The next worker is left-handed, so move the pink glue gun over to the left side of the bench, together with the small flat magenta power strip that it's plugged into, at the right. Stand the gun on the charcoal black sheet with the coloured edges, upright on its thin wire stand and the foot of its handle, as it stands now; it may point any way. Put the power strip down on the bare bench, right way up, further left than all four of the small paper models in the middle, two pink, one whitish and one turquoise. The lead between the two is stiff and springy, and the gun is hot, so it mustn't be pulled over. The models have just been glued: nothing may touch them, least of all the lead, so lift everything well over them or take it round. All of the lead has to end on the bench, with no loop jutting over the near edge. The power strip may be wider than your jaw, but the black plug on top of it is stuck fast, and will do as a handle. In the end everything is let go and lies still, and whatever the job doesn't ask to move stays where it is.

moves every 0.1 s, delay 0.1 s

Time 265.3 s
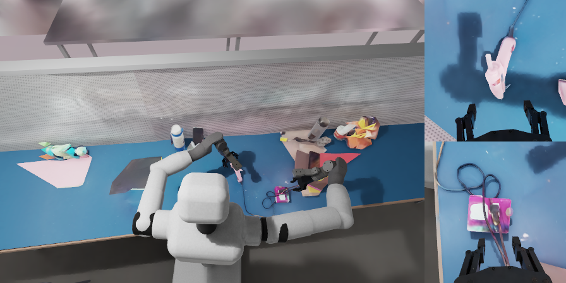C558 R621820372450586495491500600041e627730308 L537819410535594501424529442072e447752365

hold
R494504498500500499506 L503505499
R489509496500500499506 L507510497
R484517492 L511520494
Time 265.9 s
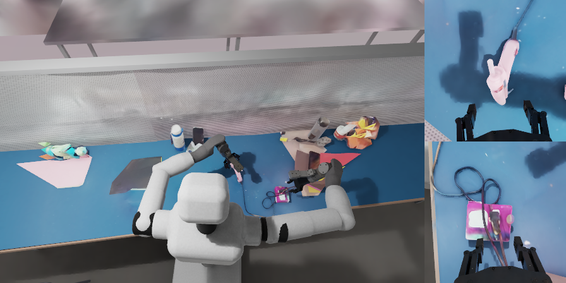C558 R615825370451587496491499600046e627730307 L542826408536593501425530441072e450753364

R487521494 L508524500500501501500
R488520496 L508522499
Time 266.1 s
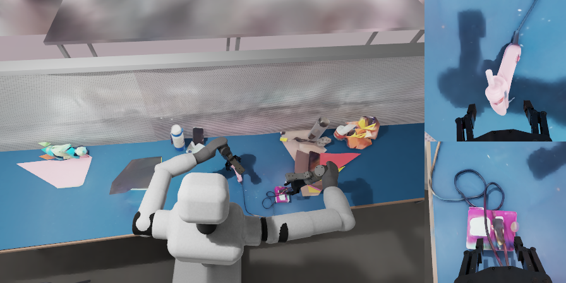C558 R613829369451587496491499600046e627731307 L543831409535594501424530442072e453754364

R489519497 L508522498
R493514497 L505517498
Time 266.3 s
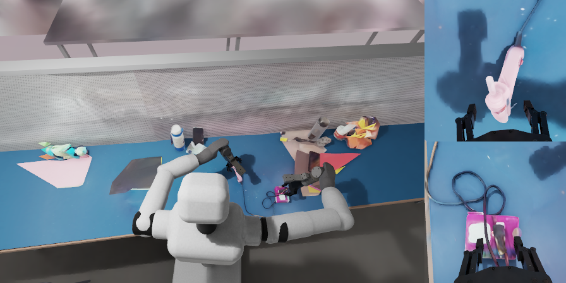C558 R610833369451587496491499600046e626733308 L545835409535594501424529442072e456755363

R495510498 L504512498
R499506498e499498505 L502506498
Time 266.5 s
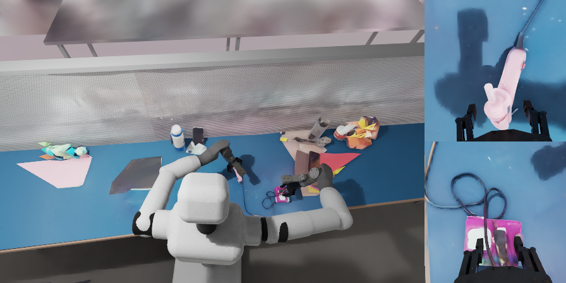C558 R609835369451587496490499600046e626733308 L546837409535594501424529442072e458755362

R500503499e500497504 L501502498
L501501498
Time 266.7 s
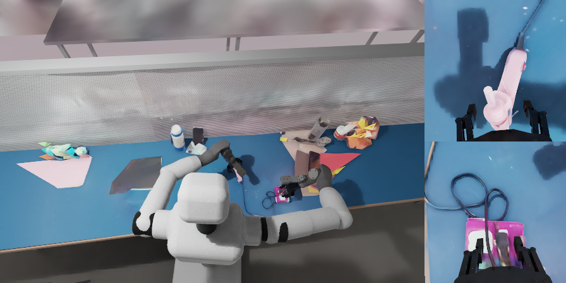C558 R609836368451587495491500600046e626733309 L546838409535594501424529442072e459756362

hold
hold
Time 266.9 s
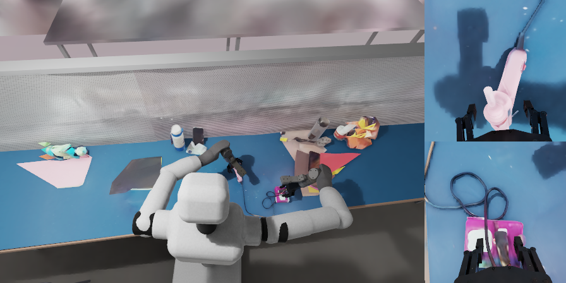C558 R609836369451587496491500600046e626733309 L546838409535594501424529442072e459756362

hold
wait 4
R500500500500500500460 L500500500500501500460
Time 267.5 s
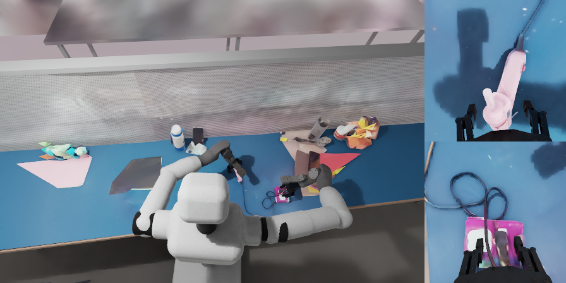C558 R609836369451587496491500600046e626733309 L546838408535594501424529442072e459756362

R500500500500500500460 L500500500500501500460
R500500500500500500467 L499500501500500500460
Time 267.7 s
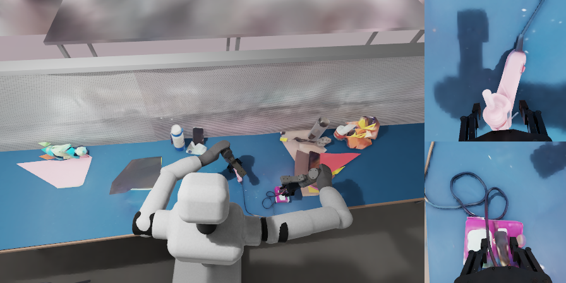C558 R609836369451587495491500600027e626733309 L546838408535594500424529442050e459756362

R500500500500500500480 L500500501500500500460
R500500500500500500480 L499500500500500500463
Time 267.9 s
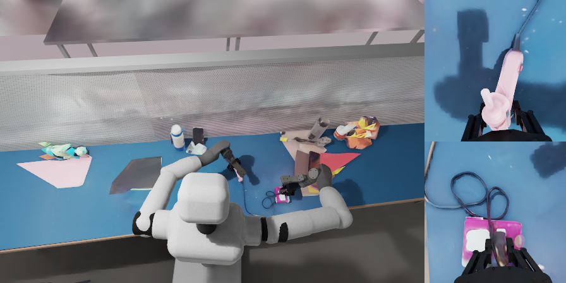C558 R609836369451587495491500600021e626733309 L546838408535594500424529443038e459756362

R500500500500500500480 L499500500500500500463
L499500500500500500465
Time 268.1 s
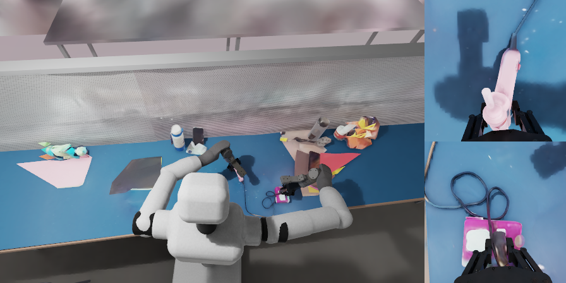C558 R609836369451587495491500600021e626733309 L546838408535594501423529443033e459756362

L499500500500500500468
L499500500500500500468
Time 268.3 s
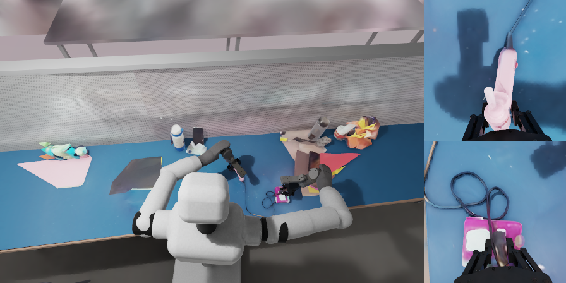C558 R609836369451587495491500600021e626733309 L546838408535594501423529443033e459756362

L500500500500500500468
R498490500500503501490 L498491501500500499490
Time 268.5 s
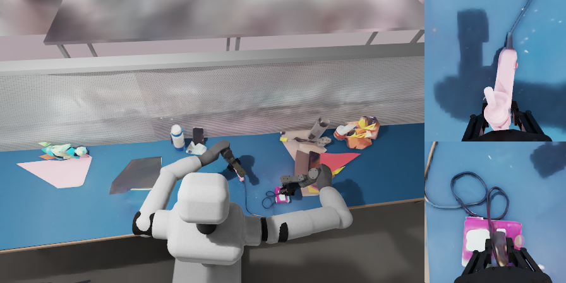C558 R609836369451587495491500600021e626732309 L546838408535594501423529443033e458756362

R496480501499506502490 L497481501500500497490
R494464506500511503490 L494462502501499495490
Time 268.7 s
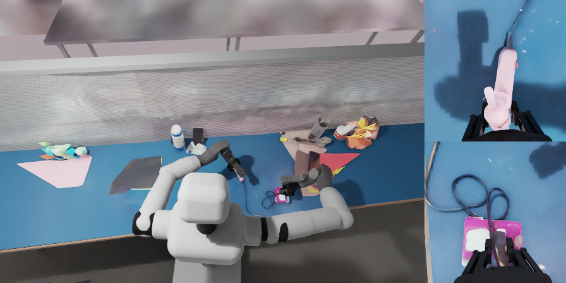C558 R609832368449586496495501600021e627731306 L545835408537593500424530442033e455755363

R490452509501514505490 L491450502502500493490
R488446510502515506490 L488444503503501492490
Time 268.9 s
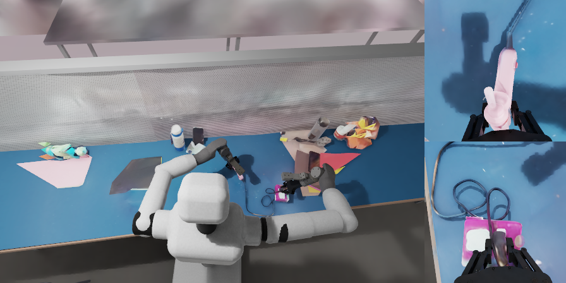C558 R606823370446584502506501600021e628727302 L543826408541591501426534442033e448754364

R486447511502515505490 L484444503503500492490
R484447511503514505490 L483444503502500491490
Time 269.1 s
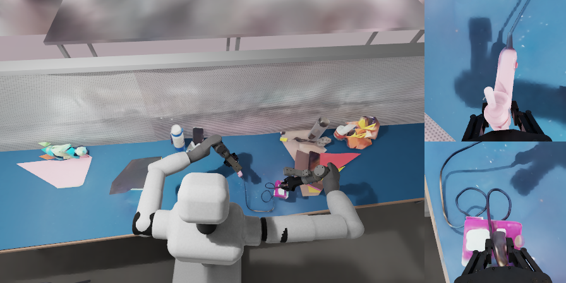C558 R604812372444582509518501598021e629723295 L539815408545589502428538443033e440752365

R483446511503514506490 L483445503502500491490
R484446512503514506490 L483445503503500491490e465480500
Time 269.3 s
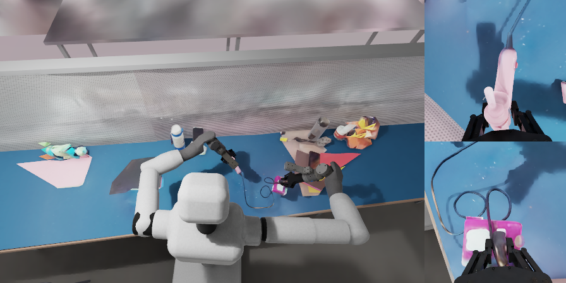C558 R600802374442579516528501596021e629720290 L535805409551586503430543443033e432749365

R484447512503514506490 L482444502503500492490e466478499
R488457510502511504490 L484456504503500494490
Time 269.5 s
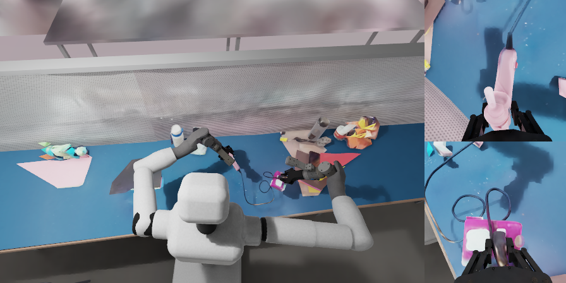C558 R598794376440577522536501593021e629718286 L533796409555583503432547443033e427746365

R491468507502508503490 L490466503502500495490
R495483504502504502490 L495482501
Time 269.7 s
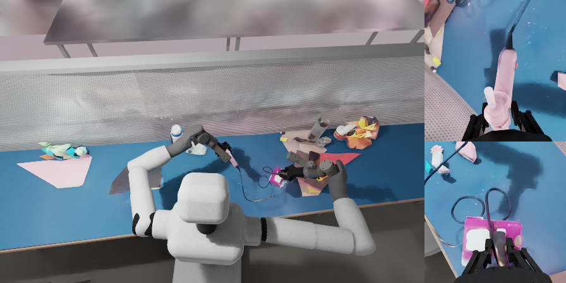C558 R595784378440575528544501590021e629716282 L529788409559581505435551444033e422744365

R499494501 L499491501
R500498501 L501496499
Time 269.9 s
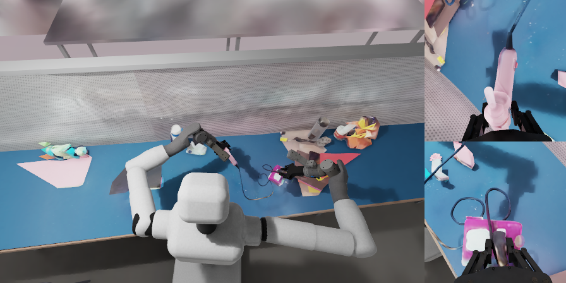C558 R595783378440574529544501590021e628716281 L528786410559581505435551444033e421743364

R500498501 L501497500
R500498501 L501497500
L501497500
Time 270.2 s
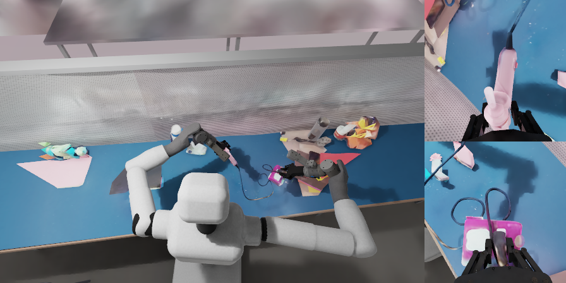C558 R595783378440574529544501590021e628716281 L529786409559580505435551444033e421743364

L501498500
hold
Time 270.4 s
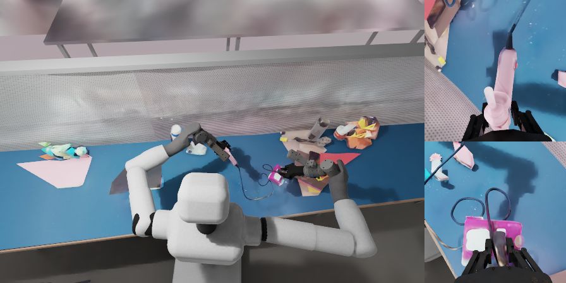C558 R595783378440574529544501590021e628716281 L529785410559580505435552444033e421743364

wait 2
R488500501500498500490 L490499500
R477499502500497500490 L479499500501500500490
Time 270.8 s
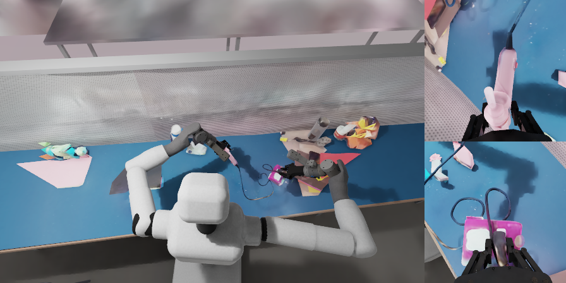C558 R593783378440574529544501590021e629716281 L528785409560580505435552445033e419743364

R460498503500493500490 L463499501503499500490
R449497504500491500490 L454499499503499500490
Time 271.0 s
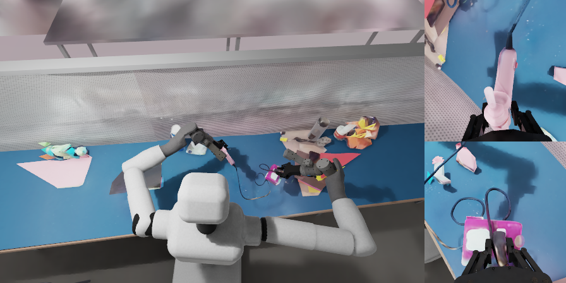C558 R586783379439575527541501591021e629717284 L521785410559580507435553445033e414742361

R443497504500490501490 L450499499503498500490e458491476
R444497504500491500490 L450499499504498500490e460490474
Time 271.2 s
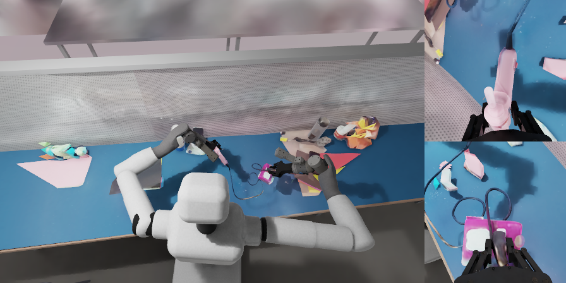C558 R575782380437574522535501594021e629718288 L510784410560580509436554446033e405741357

R444497504501491500490 L449499499504499500490
R443496503501490501490 L450499499503499500490
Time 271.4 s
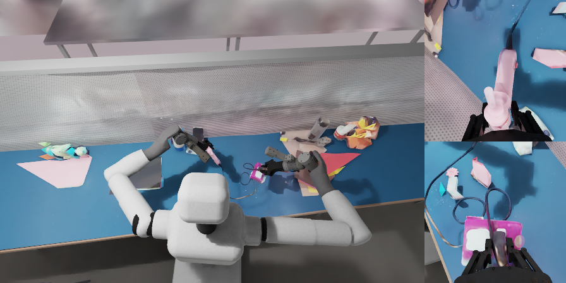C558 R563781381436574519529501596021e629720294 L500783410560579512436556447033e397739351

R444497502500490500490 L450499499503498500490
R444497502500490500490 L450499499503498500490
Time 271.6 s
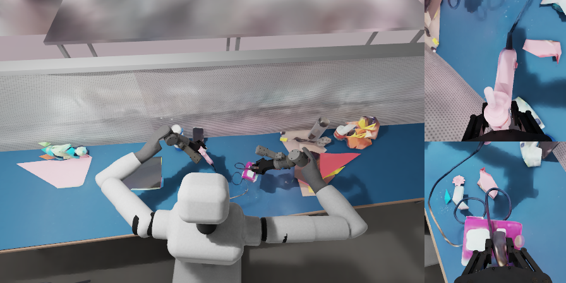C558 R555781382435574516525501597021e629722299 L492783410560579514437557448033e392738347

R443498500501490501490 L449501499502498501490
R444499499501490501490e487522539 L450501499502498501490
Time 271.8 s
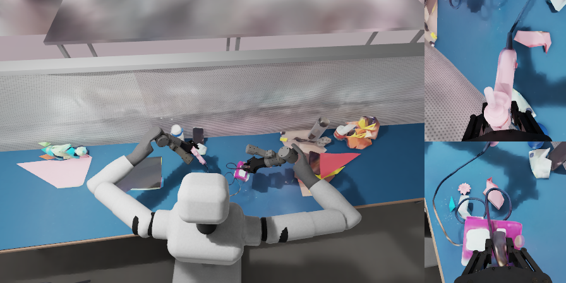C558 R540781383434574511517500599021e627725309 L479783410559579517437558448033e386736339

R444499497500490500490e484524540 L450502500502498501490
R442500494499491501490 L449503500502498502490
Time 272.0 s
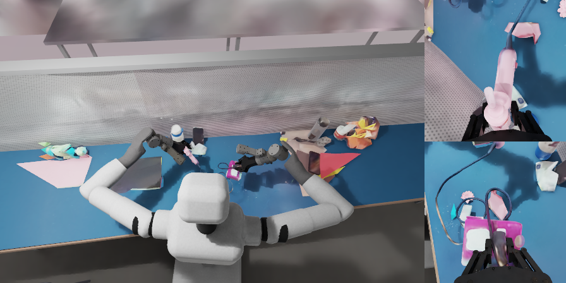C558 R529780383433574506510500600021e624729317 L469783410558579518437558449032e382734333

R444501494500491501490 L449504500502498502490
R445501493500491501490 L449504500501498502490
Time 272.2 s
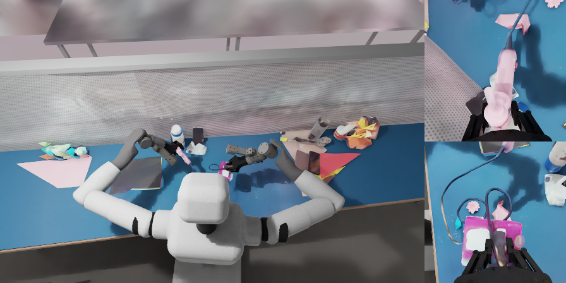C558 R517780382433574502504500600021e620733325 L459783410557579520436559450032e379732327

R445503491500491500490 L449505500501498503490
R445503490500491500490 L450505500501498503490
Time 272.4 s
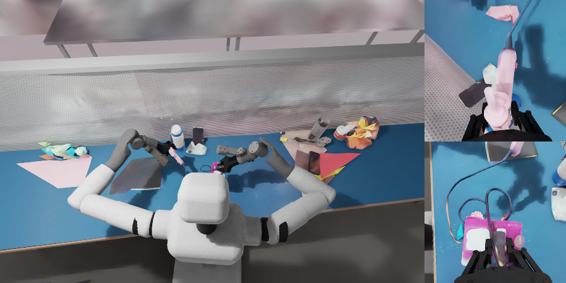C558 R506781381433574498498500600021e614735333 L449784410555580521436558450032e377730323

R445503489500491500490e463519534 L450507499501497503490
R446504488500491500490e460519531 L449508500500497504490
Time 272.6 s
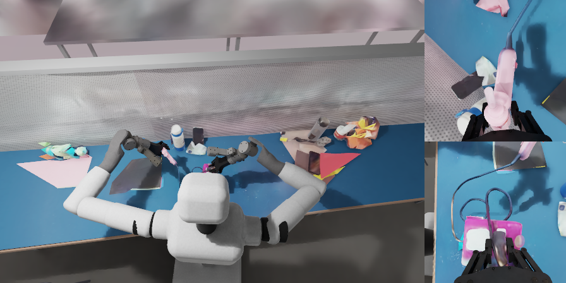C558 R495781379433574495492499600021e607738340 L439785410554581523435557450032e375728319

R445503484499491501490 L449509499499498504490
R447505484499491501490 L450510499500498504490
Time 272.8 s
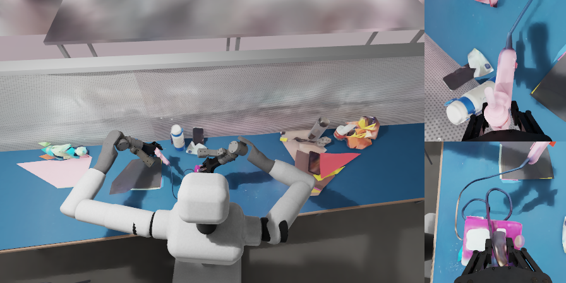C558 R484782376433574490485500599021e599741347 L429786410551583523434555449032e374727316

R447505484499491500490 L450510498500498505490
R447506485500491500490 L451510498499498505490
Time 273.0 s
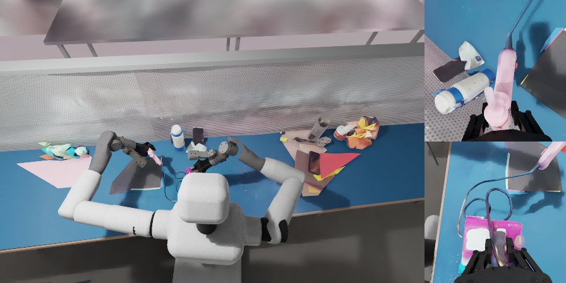C558 R473783373434573485479501598021e590743352 L419787410548584524433553449032e374726314

R446507485501491500490 L451511499499498505490
R447508484500492500490e448509513 L450513498498498505490
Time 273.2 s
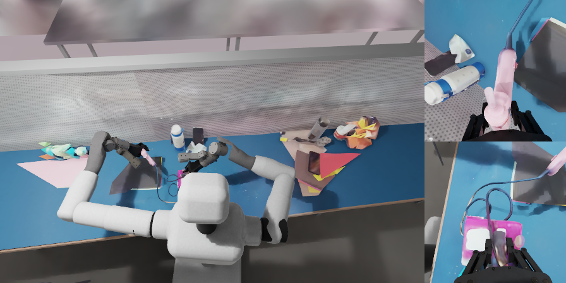C558 R465784371434573482474500597021e582743355 L411789410546585524431551448032e374726314

R449515484500492499490e448510508 L453519498497498505490
R452522484500492499490 L456525498496498505490
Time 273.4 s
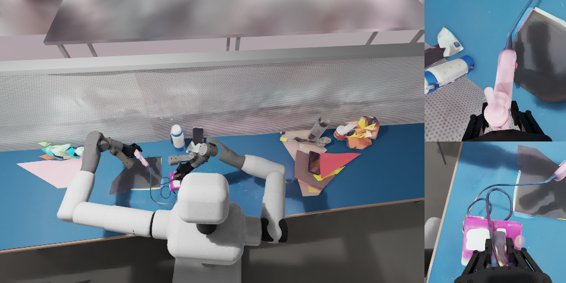C558 R451786368436574479468500595021e569745358 L398792410541588524430547447032e374726314

R467536488501495497490 L472536498494498505490e504517513
R480547492501497495490 L484544498492498506490e507522518
